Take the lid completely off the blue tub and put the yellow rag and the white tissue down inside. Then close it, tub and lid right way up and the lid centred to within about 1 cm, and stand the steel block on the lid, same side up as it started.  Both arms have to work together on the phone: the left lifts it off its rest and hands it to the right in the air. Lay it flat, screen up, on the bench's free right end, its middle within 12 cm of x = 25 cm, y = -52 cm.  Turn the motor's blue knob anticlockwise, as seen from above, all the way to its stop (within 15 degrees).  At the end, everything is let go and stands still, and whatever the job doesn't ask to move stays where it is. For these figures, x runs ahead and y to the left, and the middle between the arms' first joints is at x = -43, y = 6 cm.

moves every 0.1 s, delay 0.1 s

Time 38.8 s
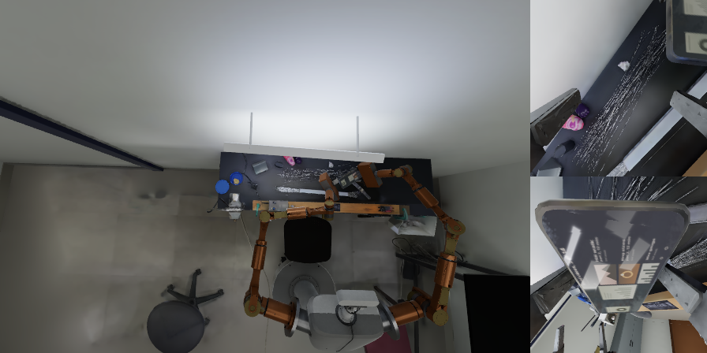C581 R651848300455589507548531418077e724757226 L605835297528576558557536426085e503794237

R564508494494508497490 L511526521498498490493
R563509493494508497490 L511527521498498489493
R563509493493508497490 L511527521498498489495
R563508493493508497490 L511528521498499489500
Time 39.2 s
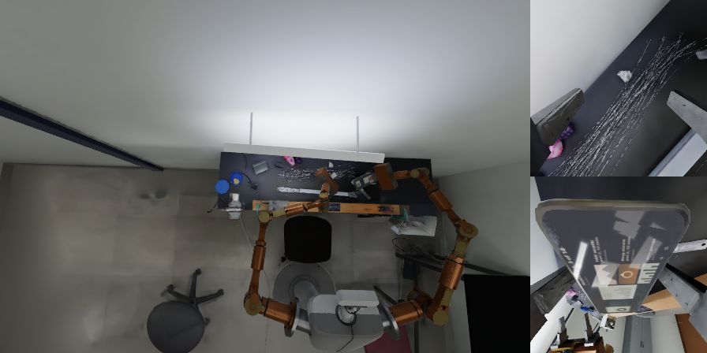C581 R678852296460591503540521411077e737757221 L608845307537573558564525427078e503802235

R563509494494508496490 L512527521498499489500
R563509494494508496490 L512527521498498489500
R563509493494508497490e522511491 L512527520499498489495
R564509493493508497490e520513491 L512527520499499489495
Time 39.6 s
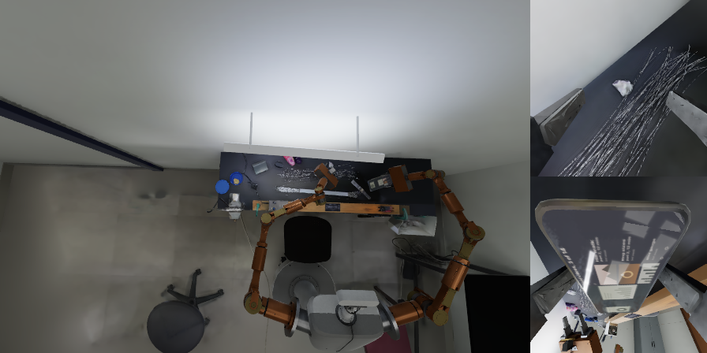C581 R704855293464593499529510405077e746759217 L614856316548567557569511429075e506810232

R561511493494507497490 L511524518498499491500
R556512494495506497490 L510521515498498492500
R546517495495505498490 L506511508499499495500
R538522496496504498490 L502504501
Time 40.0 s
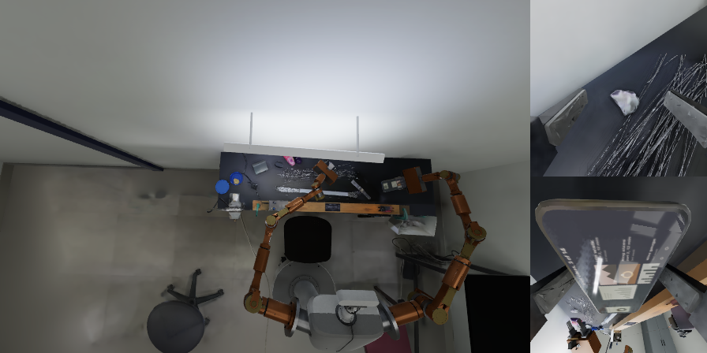C581 R728860290468594494520501402077e752765215 L618865323555562556571501430072e512816229

R527526497498502499490
R519529498
R510524499
R504518499
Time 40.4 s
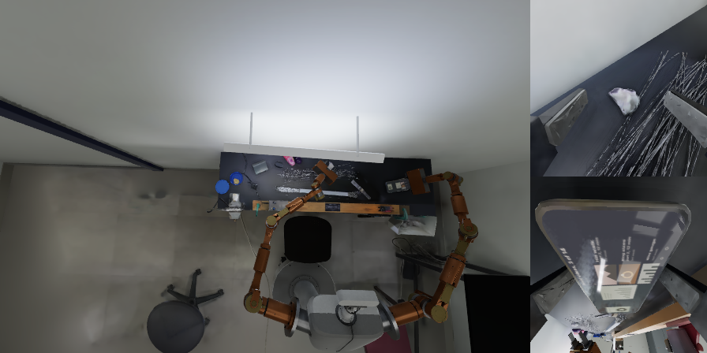C581 R739870288469595493518498402077e752772216 L618866323555562556571500430072e513816229

R501513499
R500510500
R500505500500501500514
R500502500500500500509
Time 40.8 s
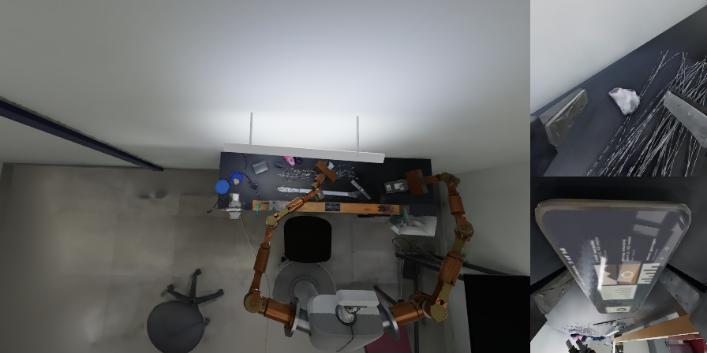C581 R740875288468595492517498402079e751776216 L618866323555562556571500430072e513816229

hold
hold
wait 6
R500495500 L501501501501495500495
R500491500 L501503502501490500495
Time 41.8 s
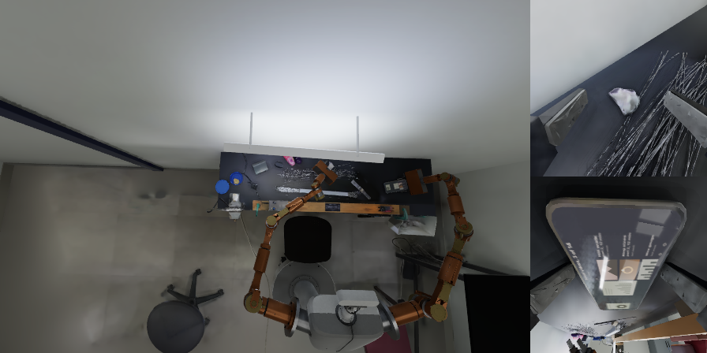C581 R740875288468595493517498402086e751775216 L618866324554561557572500431071e514817228

R500483497 L504505502503484499492
R500474495 L506507502504478499494
R501466491 L507509502503479500492
R500461486 L507509502503482499493
